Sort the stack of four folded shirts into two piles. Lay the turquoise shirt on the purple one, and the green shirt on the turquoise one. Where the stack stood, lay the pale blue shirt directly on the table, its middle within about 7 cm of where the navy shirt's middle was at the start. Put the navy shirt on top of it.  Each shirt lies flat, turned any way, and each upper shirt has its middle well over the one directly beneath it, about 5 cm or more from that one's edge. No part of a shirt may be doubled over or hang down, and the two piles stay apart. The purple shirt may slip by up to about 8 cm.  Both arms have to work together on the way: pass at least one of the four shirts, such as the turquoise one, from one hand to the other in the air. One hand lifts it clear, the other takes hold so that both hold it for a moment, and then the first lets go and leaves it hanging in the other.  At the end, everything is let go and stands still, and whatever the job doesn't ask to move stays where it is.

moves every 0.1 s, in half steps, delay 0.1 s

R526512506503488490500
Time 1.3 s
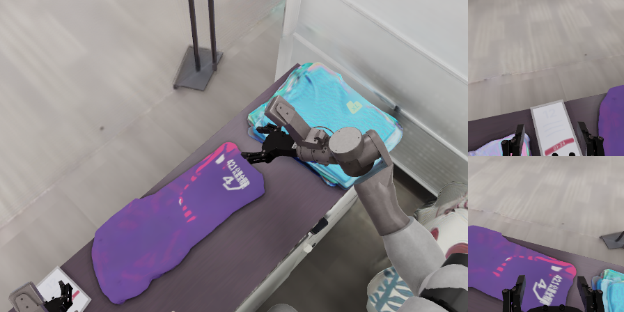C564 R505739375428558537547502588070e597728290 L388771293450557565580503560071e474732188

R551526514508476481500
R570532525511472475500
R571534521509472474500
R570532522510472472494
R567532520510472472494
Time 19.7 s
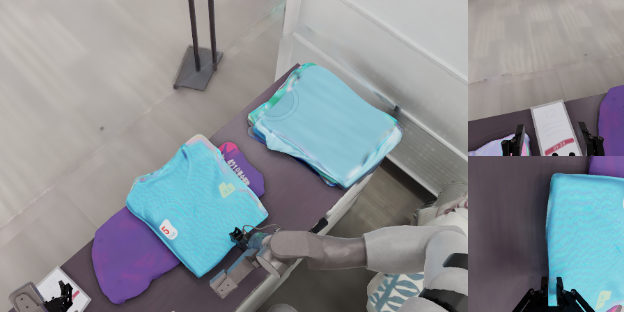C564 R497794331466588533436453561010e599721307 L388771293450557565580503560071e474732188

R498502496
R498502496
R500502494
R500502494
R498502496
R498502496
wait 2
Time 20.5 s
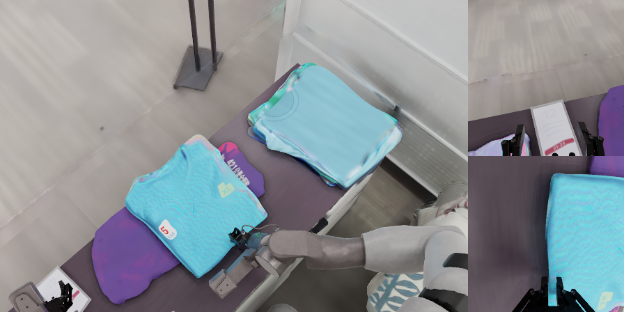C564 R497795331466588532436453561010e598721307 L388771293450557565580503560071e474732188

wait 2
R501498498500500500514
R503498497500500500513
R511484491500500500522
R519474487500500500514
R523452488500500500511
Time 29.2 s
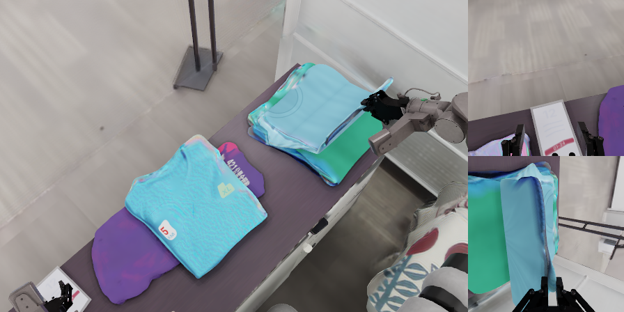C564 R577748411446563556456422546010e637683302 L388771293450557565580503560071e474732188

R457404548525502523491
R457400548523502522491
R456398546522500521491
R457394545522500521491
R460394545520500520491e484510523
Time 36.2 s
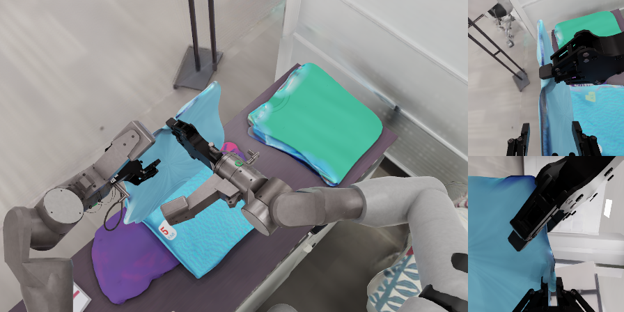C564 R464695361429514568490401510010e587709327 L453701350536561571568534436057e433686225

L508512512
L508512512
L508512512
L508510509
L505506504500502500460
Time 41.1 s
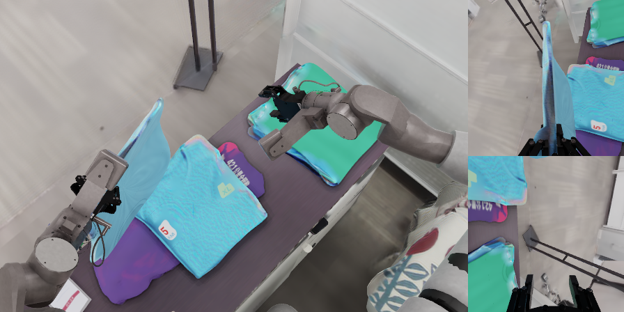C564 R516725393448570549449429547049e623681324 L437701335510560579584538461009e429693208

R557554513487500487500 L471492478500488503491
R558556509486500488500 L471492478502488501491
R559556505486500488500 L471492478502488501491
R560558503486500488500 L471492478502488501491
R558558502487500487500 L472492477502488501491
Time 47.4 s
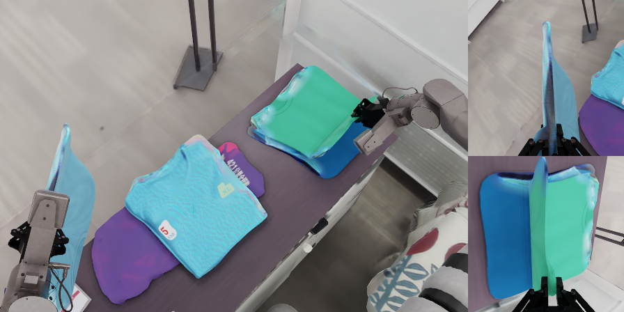C564 R576766412457581540441441555010e629680317 L412696313475559577591542497010e428695191

R456420544525502529491
R450412550527502530491
R448404553528500532491
R448400553528500529491
R449400551525502526491
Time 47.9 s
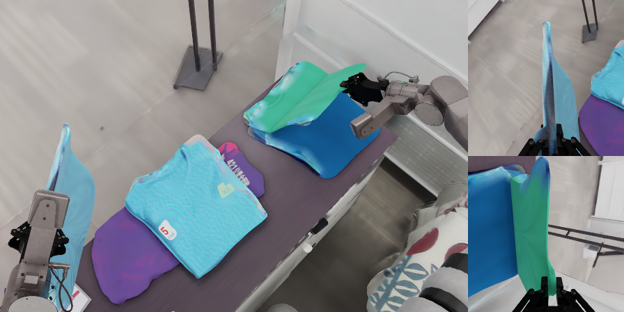C564 R564745423439556557459417538010e630685314 L412696313475559577591542497010e428695191

R449398551523502525491
R449396551523500525491
R451392553523500525491
R451390553522500524491
R452392551522502521491
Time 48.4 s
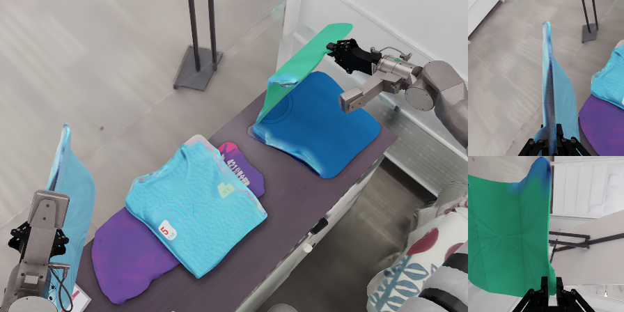C564 R551721434430530565479404521010e626686318 L412696313475559577591542497010e428695191

R453392550522502521491
R473430529514500514491
R493468512506500505491
R500492503
R500494503
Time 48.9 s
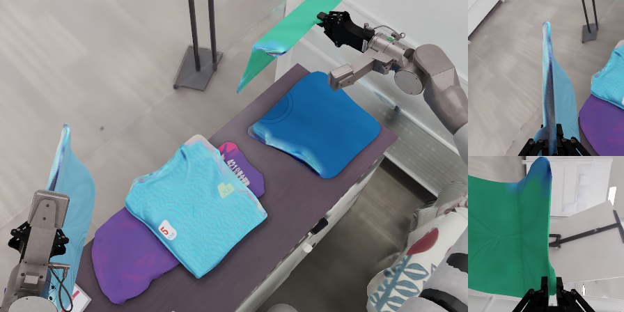C564 R544706441428515568490401510010e621686323 L412696313475559577591542497010e428695191

R500492503
R500492503
R500492503
R500494503
R502494501
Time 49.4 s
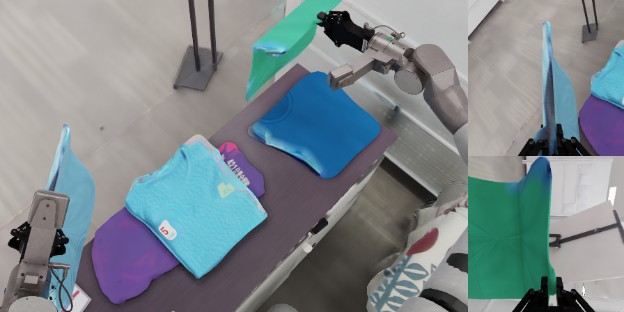C564 R544705442428515568490401510010e621686323 L412696313475559577591542497010e428695191

hold
hold
hold
hold
R471502488
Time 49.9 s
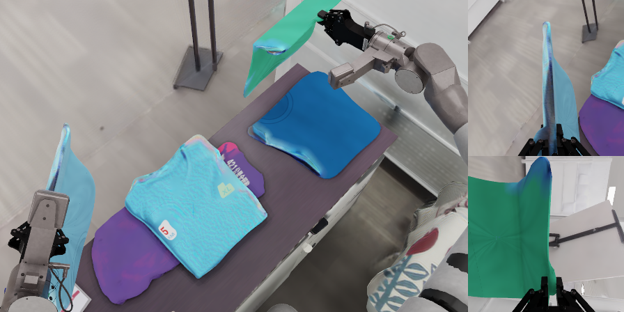C564 R544705442428514568490401510010e621686323 L412696313475559577591542497010e428695191

R444502477
R428504468
R429504469
R429500469
R428500468
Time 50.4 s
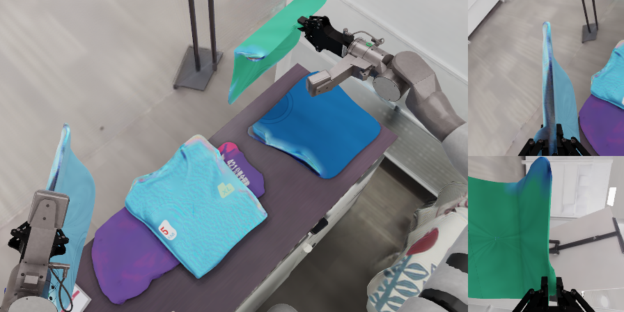C564 R531705437428514568489401510010e619689323 L412696313475559577591542497010e428695191

R426500470
R426500470
R428498471
R428496471
R426496470
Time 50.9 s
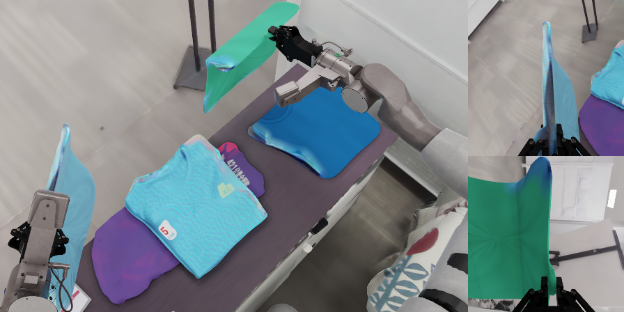C564 R514706430429515568489401510010e614695324 L412696313475559577591542497010e428695191

R426496470
R426498470
R426498470
R426496470
R426496470
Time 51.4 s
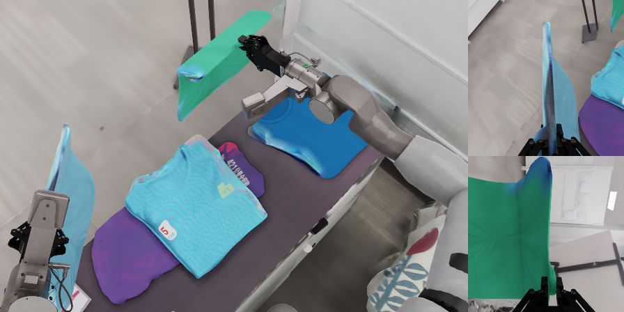C564 R496706423429515568489401510010e606701326 L412696313475559577591542497010e428695191

R426496470
R426496467
R425496468
R425496468
R426496470
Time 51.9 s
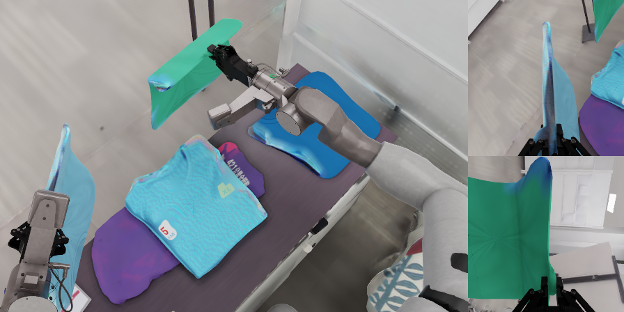C564 R479706416428515568489401510010e594706327 L412696313475559577591542497010e428695191

R428498471
R426498470
R426498470
R426496470
R426498470
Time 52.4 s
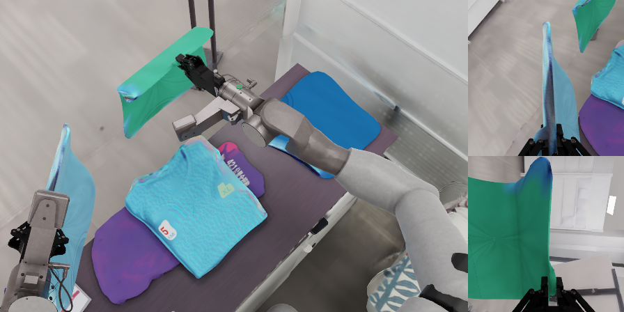C564 R462706409428514568489401510010e581710328 L412696313475559577591542497010e428695191

R425498468
R427498465
R429498464
R429500464
R435506456
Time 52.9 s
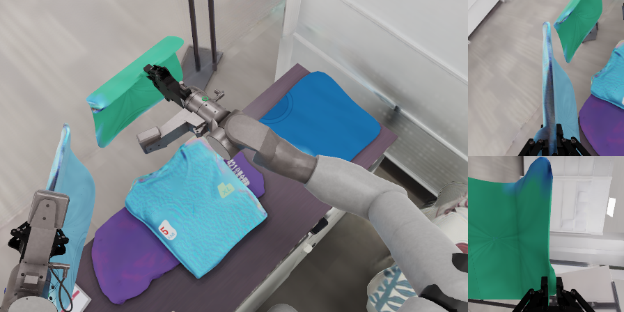C564 R445706402428514568490401510010e567711327 L412696313475559577591542497010e428695191

R443510447
R447514445
R484522445
R521526444
R538536448
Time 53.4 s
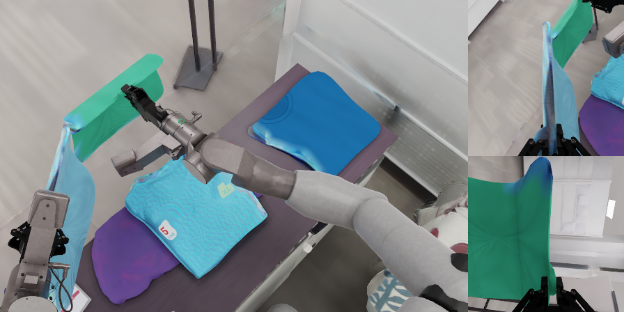C564 R436709389428514568490401510010e561713323 L412696313475559577591542497010e428695191

R542538449498500496491
R545536449497500495491
R547534450495500493491
R547536450495498493491
R547534450495498493491e551514480
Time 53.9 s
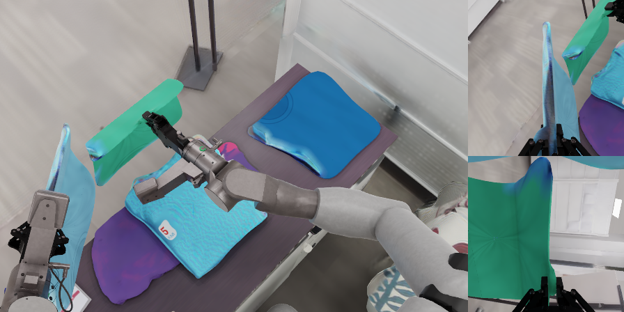C564 R448717378429518568487402513010e573718319 L412696313475559577591542497010e428695191

R550536450494500492491e549512479
R548534452491500492491
R547534453492500491491
R547534456492500491491
R545538452492498491491
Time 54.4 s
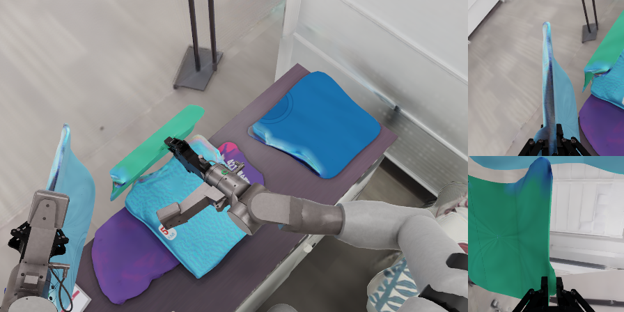C564 R460726366431527567481404519010e585720316 L412696313475559577591542497010e428695191

R545542452492498491491
R545542452491498489491
R547542453491500489491
R547542453491500489491
R545544452489498488491
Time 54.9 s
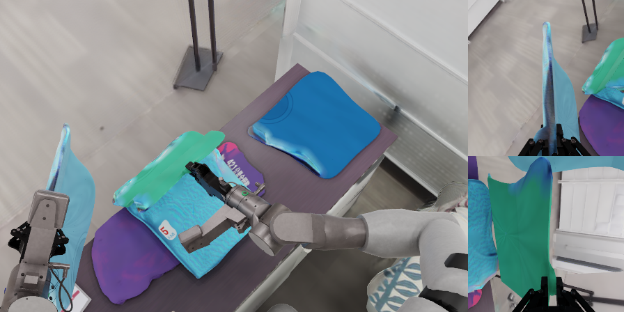C564 R471735355433538564473407527010e596718313 L412696313475559577591542497010e428695191

R544544454489498488491
R544546454489500488491
R544548454487500487491
R543548455489498485491
R542550457489498485491
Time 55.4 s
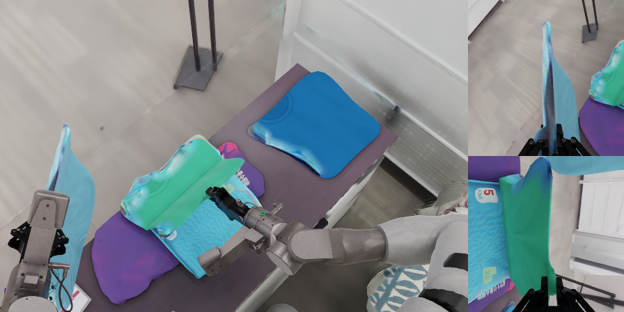C564 R483746344438551560464414535010e604716311 L412696313475559577591542497010e428695191

R543552458487500487491e526498478
R539556460484500484491e519502477
R536562463483500483491
R531558466484500484491
R526568472483500483491
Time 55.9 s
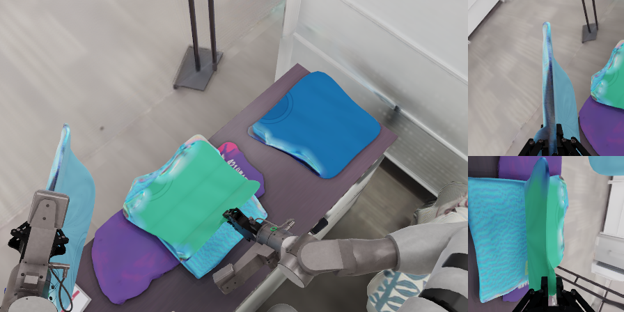C564 R492759335445565552453424545010e609715308 L412696313475559577591542497010e428695191

R522574477483500480491
R518572479483498480491
R510568485483498483491
R506564490486500486491e481518489
R504554493489500488491e481518489
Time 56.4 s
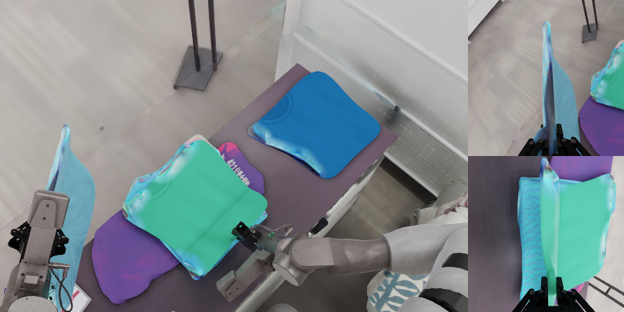C564 R497777330457580541442440555010e607717307 L412696313475559577591542497010e428695191

R502544494489500491491
R501528498494500495491
R500522500497500495491
R498522499495500493491
R498522496494500495491
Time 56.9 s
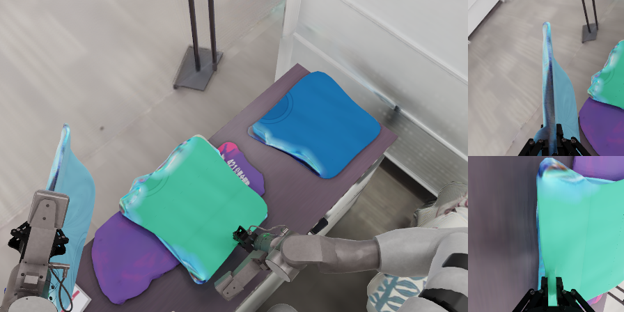C564 R498786330463586536438448559010e604719306 L412696313475559577591542497010e428695191

R498516496
R498516496497500497491
R498516496
R498514496497500497491
R500514494495500496491
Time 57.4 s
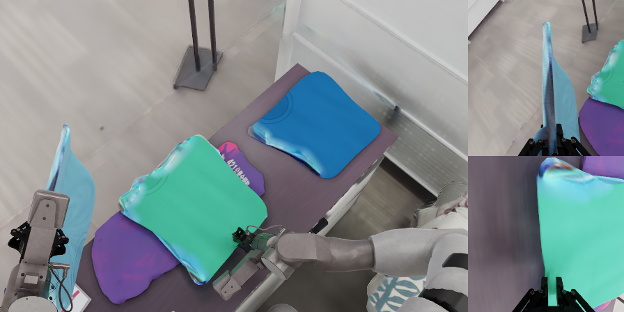C564 R498790330465587534437451560010e602720306 L412696313475559577591542497010e428695191

R498510496
R498506496
R498504496
R498502496
R498502496
R498502496
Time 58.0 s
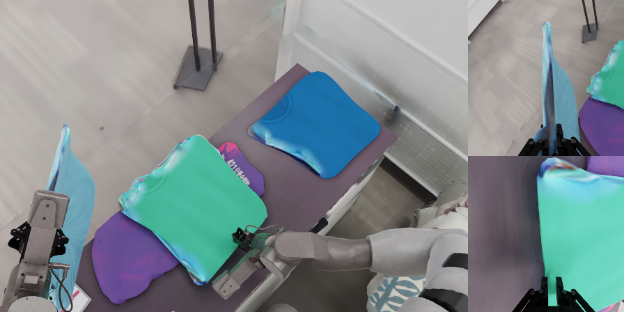C564 R499791330466588533436453561010e601721306 L412696313475559577591542497010e428695191

R498502496
hold
hold
hold
hold
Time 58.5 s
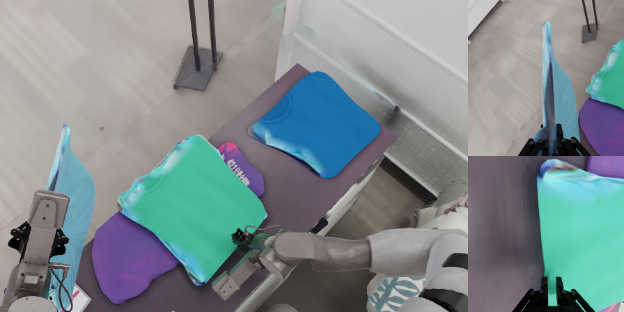C564 R498791329466588532436453561010e601721306 L412696313475559577591542497010e428695191

R503500497500500500514
R504498495500500500513
R511486491500500500522
R519474487501500498514
R524448494500502500511
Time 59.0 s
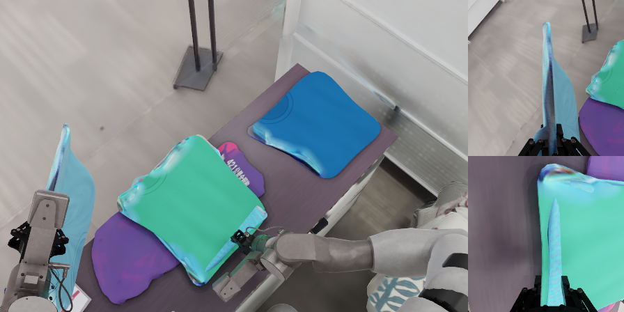C564 R499789328466588532436453561029e602720306 L412696313475559577591542497010e428695191

R526428501497506503505
R527440533497516510506
R530464554493524515500
R537486568493528515500
R535496571493530515500
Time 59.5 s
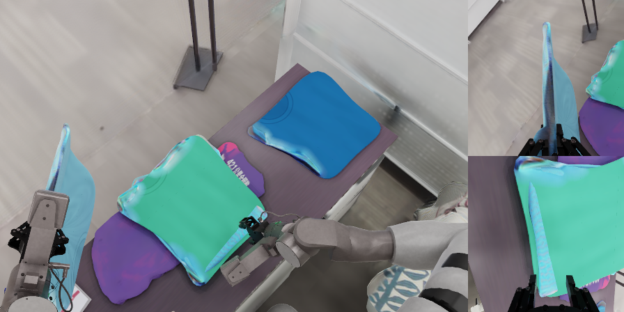C564 R505777333463587532448452571040e610715306 L412696313475559577591542497010e428695191

R537506571491530514500
R535506571491530514500
R535506571490530515506
R533506569492530516506
R536508569491530514505
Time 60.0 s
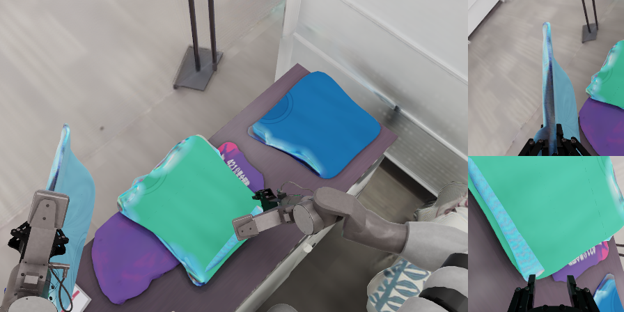C564 R512777351459584535475453584044e614716299 L412696313475559577591542497010e428695191

R533510567490530515500
R533508569492530516500
R537512568490530515500
R537512568490530515500
R536512569492530516500
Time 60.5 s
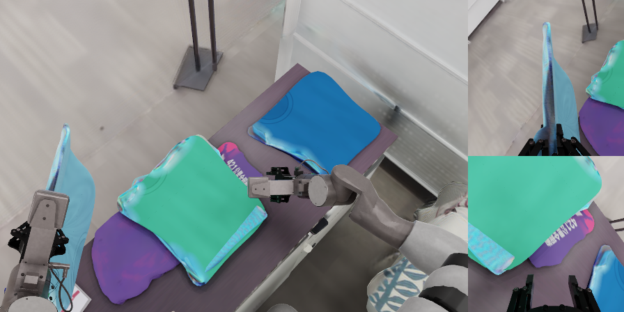C564 R519779367456581538504459591047e612720293 L412696313475559577591542497010e428695191

R535512571492530516500
R536512569492530516500
R534512568492530516500
R534514565492530516500
R522506542495520509500
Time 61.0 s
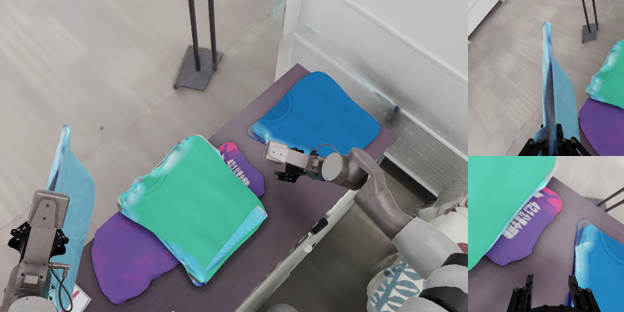C564 R528783384455578543533470589047e606724291 L412696313475559577591542497010e428695191

R520506535496516507500
R520508538494516510500
R522508539495518509500
R515504528498512506500
R512504520498510506500
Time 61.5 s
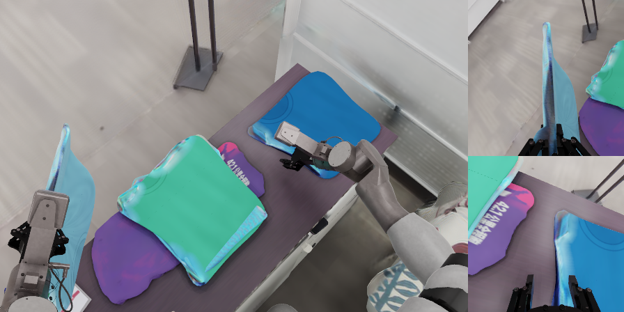C564 R532785393455577546547477585047e601726292 L412696313475559577591542497010e428695191

R513504522496510505500
R510502519496508505500
R510502516499506504500
R511502515500506503500
R510504513497508503500
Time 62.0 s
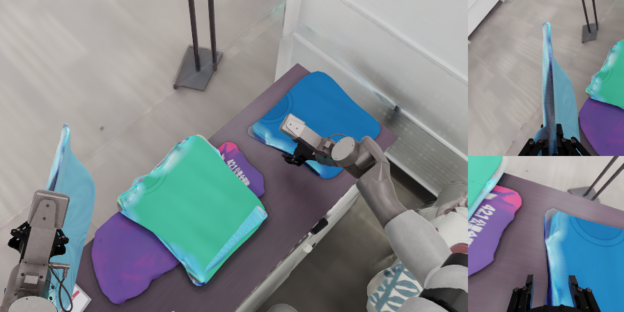C564 R534786397455576547553481582047e599727293 L412696313475559577591542497010e428695191

R508502515497508503500
R508500512499506502500
R505500507
R505500504
R503500503
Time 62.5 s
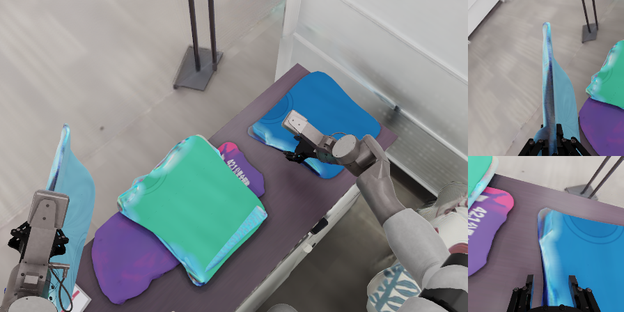C564 R535787399456576548557483580047e598727294 L412696313475559577591542497010e428695191

R503500503
R503500503
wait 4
R503518505500498500500
R507538511500494500500
R506544508
R503538503
